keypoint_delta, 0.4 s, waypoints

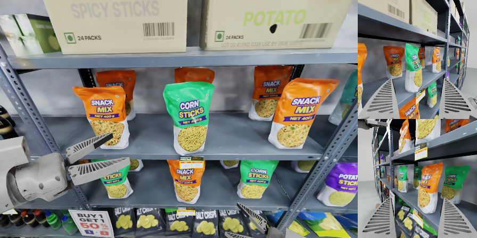R 203 625 296, -79 5 61, 61 0 79, 118. L -170 252 293, 78 5 62, 62 0 -78, 119. Base. Camera 420, -1 50 87, 100 2 0

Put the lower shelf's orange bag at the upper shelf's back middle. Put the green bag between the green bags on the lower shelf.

R500500500500500500500500500 L500500500497500504503500496 B520497500
